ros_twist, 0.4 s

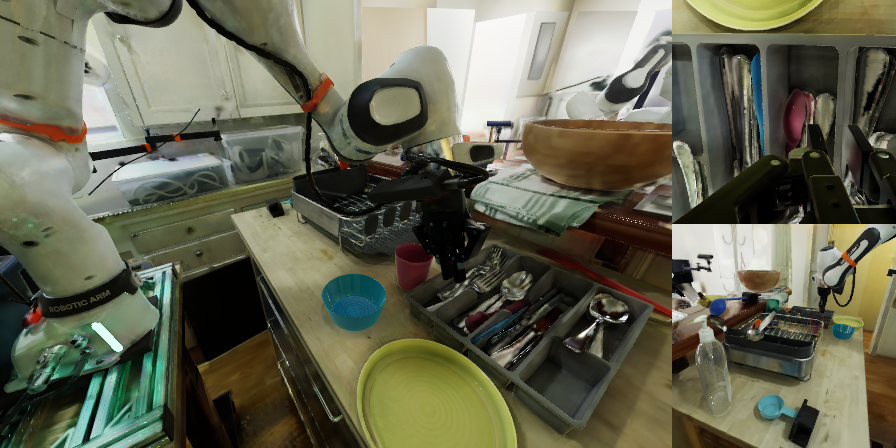R 560 -346 101, 0 -34 -94, -2 94 -34, 20. Camera 232 -554 370, 42 80 -44, 87 -49 -6

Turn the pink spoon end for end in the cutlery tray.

twist: {linear: {x: 0.004, y: -0.009, z: -0.013}, angular: {x: -0.01, y: 0.01, z: 0.00}}
gripper: {position: 0.020}
